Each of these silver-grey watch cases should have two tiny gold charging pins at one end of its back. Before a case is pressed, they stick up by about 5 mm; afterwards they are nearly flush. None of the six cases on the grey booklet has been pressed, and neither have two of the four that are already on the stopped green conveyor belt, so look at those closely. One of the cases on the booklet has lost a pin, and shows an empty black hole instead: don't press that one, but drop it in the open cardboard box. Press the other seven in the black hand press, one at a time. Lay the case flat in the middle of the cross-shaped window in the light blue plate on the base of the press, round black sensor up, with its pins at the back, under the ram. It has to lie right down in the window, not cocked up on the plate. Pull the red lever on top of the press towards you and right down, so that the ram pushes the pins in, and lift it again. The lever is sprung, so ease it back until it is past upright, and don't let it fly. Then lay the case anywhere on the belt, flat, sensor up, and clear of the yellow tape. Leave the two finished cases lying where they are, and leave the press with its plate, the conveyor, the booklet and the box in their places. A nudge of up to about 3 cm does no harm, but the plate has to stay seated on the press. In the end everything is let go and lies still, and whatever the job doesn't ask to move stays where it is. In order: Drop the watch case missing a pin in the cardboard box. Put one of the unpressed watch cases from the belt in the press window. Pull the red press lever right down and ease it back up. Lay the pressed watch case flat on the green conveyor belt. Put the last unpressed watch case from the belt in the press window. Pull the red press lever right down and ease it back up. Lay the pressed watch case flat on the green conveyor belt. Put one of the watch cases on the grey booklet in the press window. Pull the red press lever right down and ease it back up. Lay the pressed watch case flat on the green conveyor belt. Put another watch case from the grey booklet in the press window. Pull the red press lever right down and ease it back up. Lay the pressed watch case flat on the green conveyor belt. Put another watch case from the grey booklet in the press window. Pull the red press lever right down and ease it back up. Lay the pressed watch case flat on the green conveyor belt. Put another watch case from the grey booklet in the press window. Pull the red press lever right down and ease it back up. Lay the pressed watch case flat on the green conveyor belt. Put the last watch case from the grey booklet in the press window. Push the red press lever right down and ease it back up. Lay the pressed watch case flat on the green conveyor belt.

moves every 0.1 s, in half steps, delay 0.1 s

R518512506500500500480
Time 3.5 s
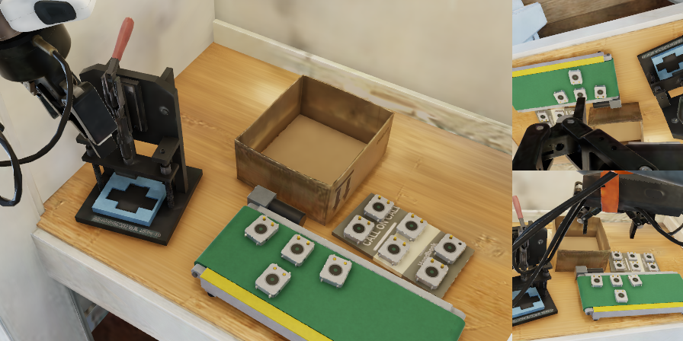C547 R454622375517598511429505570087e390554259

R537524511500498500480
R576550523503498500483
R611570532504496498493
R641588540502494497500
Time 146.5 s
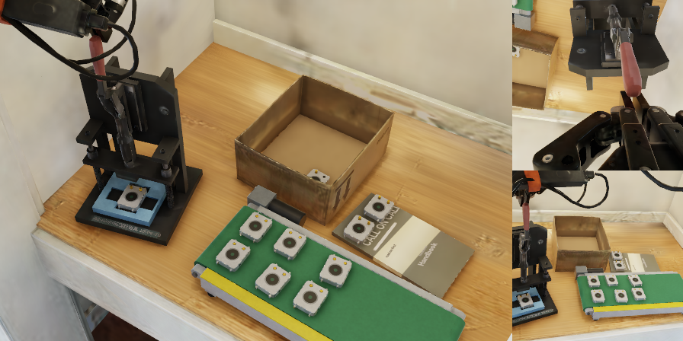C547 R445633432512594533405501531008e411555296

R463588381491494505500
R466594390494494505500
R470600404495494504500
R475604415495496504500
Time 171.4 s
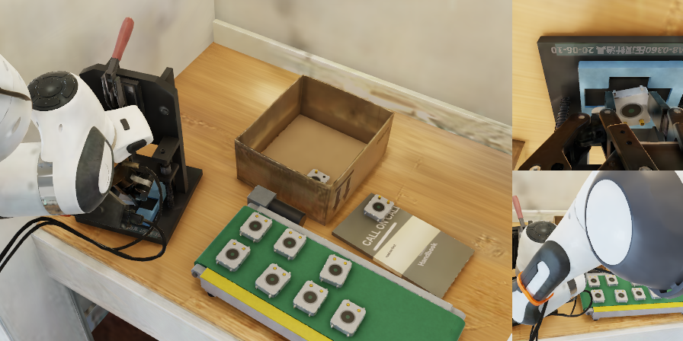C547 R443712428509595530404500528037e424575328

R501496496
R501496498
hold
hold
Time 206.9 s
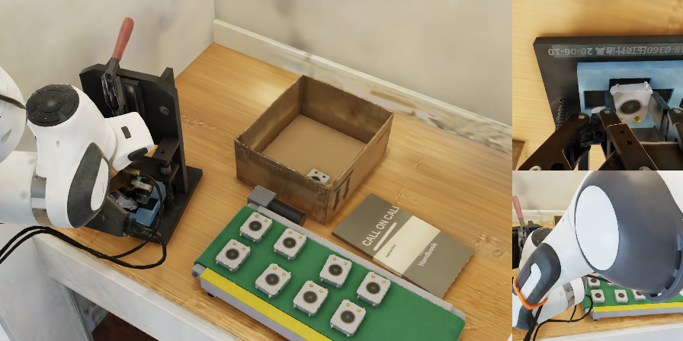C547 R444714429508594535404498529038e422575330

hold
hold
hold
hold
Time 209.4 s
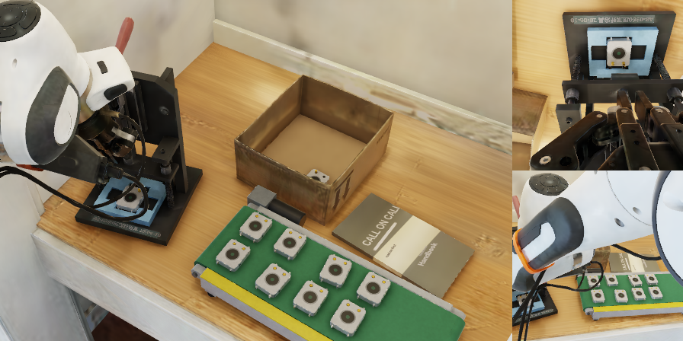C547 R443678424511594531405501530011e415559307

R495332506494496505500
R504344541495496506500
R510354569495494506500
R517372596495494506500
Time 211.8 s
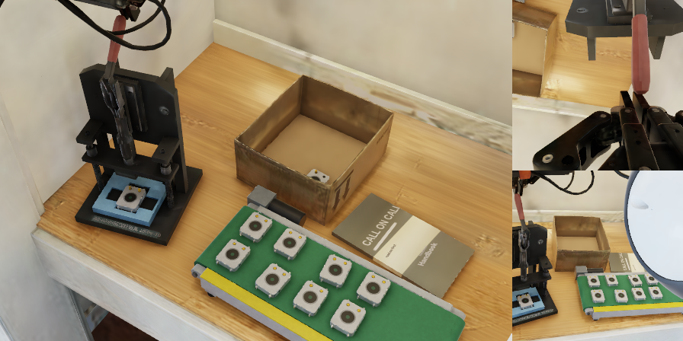C547 R452634450512594532405502531008e417562313

R440524351492494507500
R442546359494494508500
R444560369494494508500
R447568379494494508500
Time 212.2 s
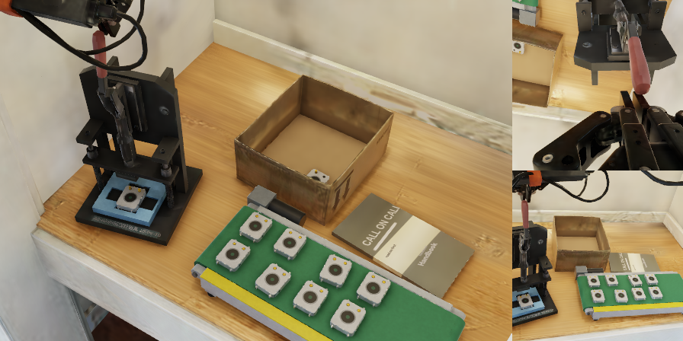C547 R447633433513594531405502531008e412555298

R450570388497494508500
R454576396497494508500
R456582403498494506500
R460592414498494506500
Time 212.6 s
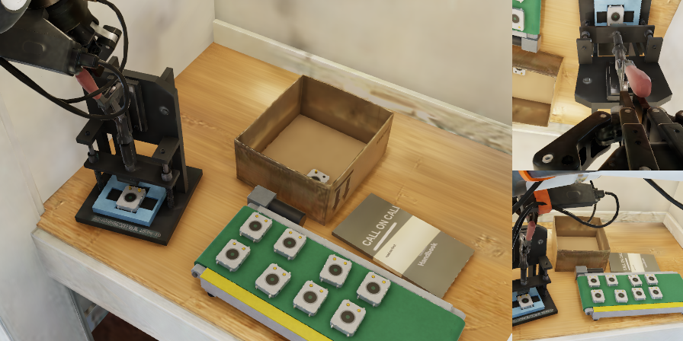C547 R444639423512595530405502531008e409553290

R464600425498494506500
R470602444498496506500
R476604459498496506500
R483594479496496505500
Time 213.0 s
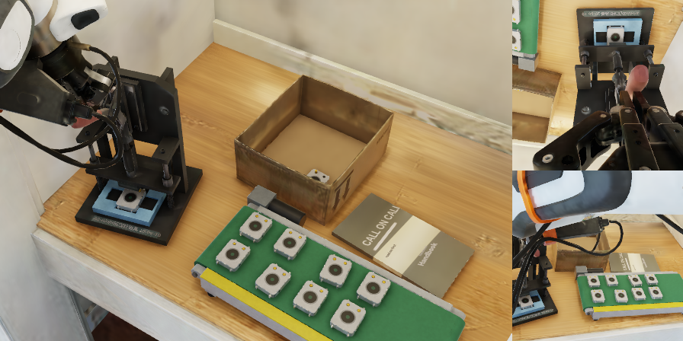C547 R441650416512594531405502530008e408552287

R488590496495496506500
R493582510495496506500
R495574519496496505500
R497566520
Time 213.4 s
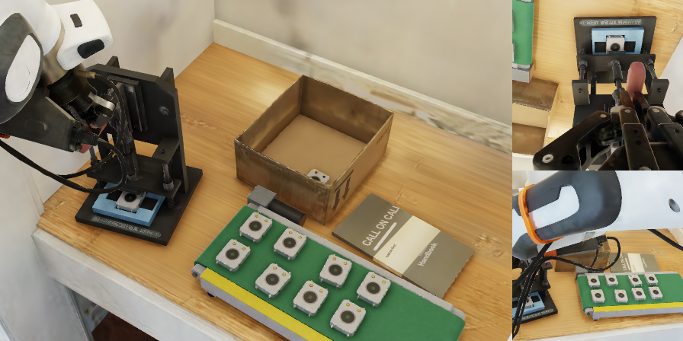C547 R441659415511595530405501530008e409553290

R497560520
R495548516
R495538514
R493530510
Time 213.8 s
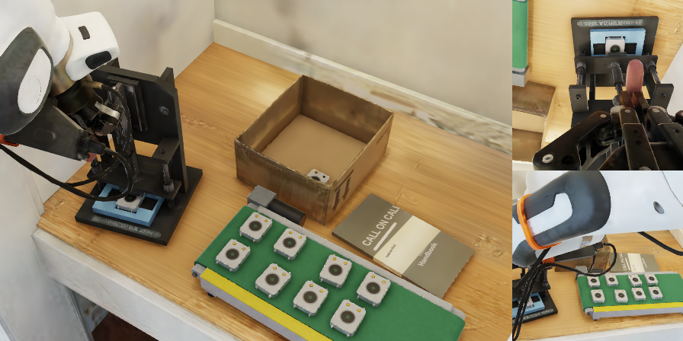C547 R441664417510595530405500530008e411554294

R494526508
R494526508
R494526508
R492524507
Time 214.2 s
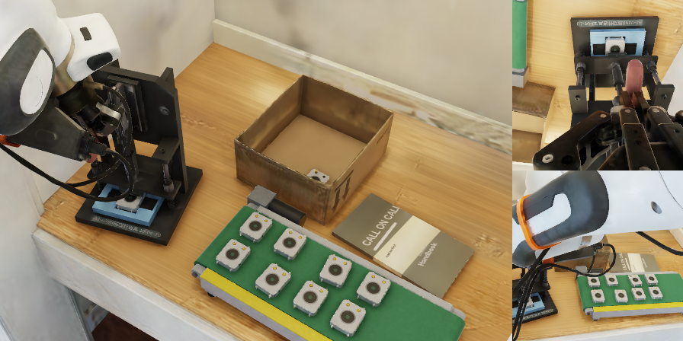C547 R441665418510595530405500530008e411554294

R494520505
R494514501
R494514501
R494514501
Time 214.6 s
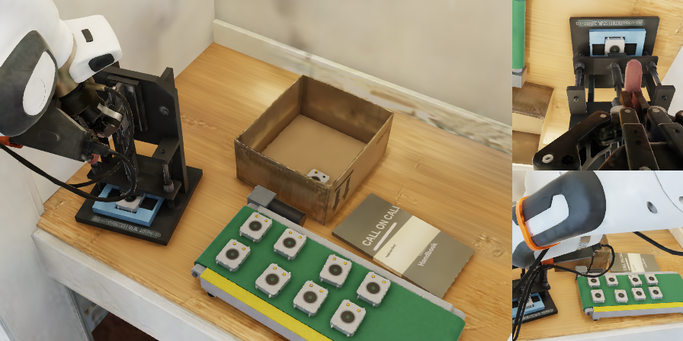C547 R441666418509595530404500529008e411554295

R494514501
R494514501
R494514501
R494514501
R494514501
R494514501
R494514501
R490500490
R487484480
R484458465
R479434449
R486402456
R493378470
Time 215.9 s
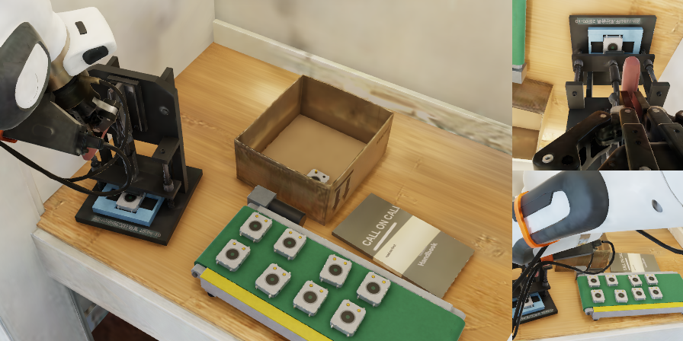C547 R440661418510595531404501528008e410554293

R502372501
R511378529
R518402552494500505500
R522424567492500507500
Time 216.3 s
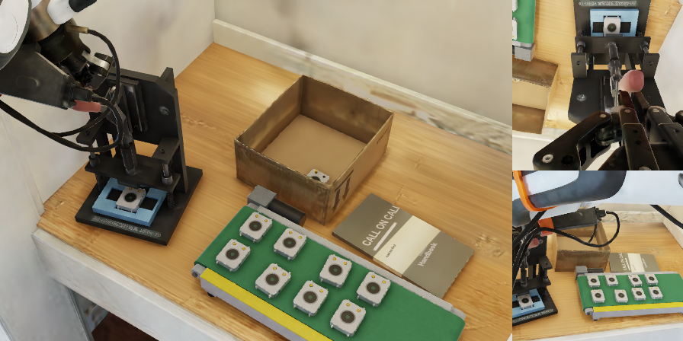C547 R441643421511594533404502529008e408553288

R527446583492500507500
R530458596492500507500
R530472599494500505500
R530484599492498504500
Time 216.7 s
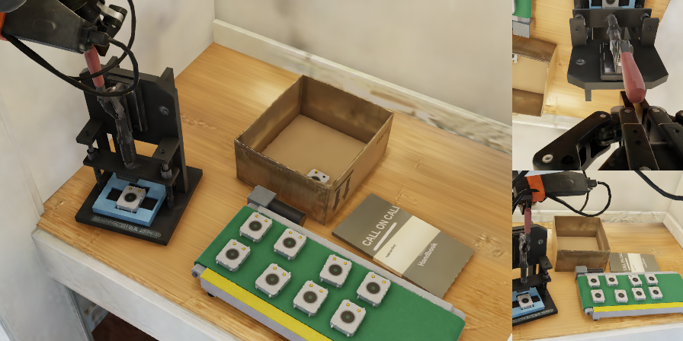C547 R445635434510594532404500529008e412555298

R527494583493498502500
R524500571492498501500
R517500551493498500500
R512498534493498500500
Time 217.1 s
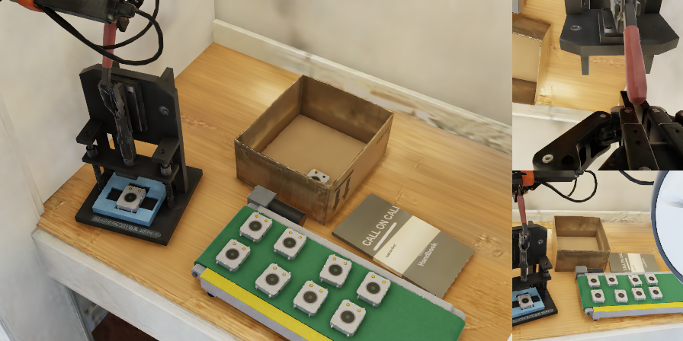C547 R450636448509594532404499529008e417561311

R506486512493498500540
R501476496493500500540
R494466472493500500540
R489458459494500498540
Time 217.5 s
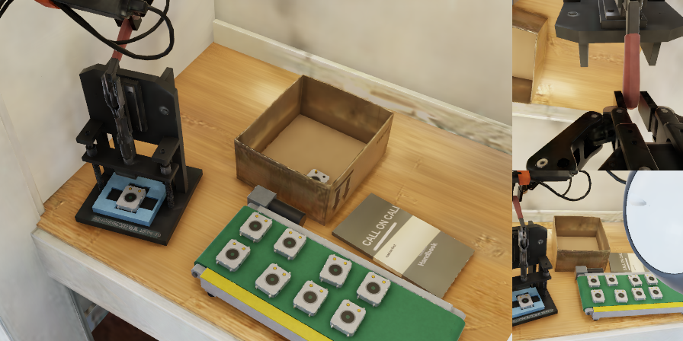C547 R451639453508595531404498529025e419564316

R480470434497498498540
R472484408497498498540
R460512368497498498534
R450530338498500499524
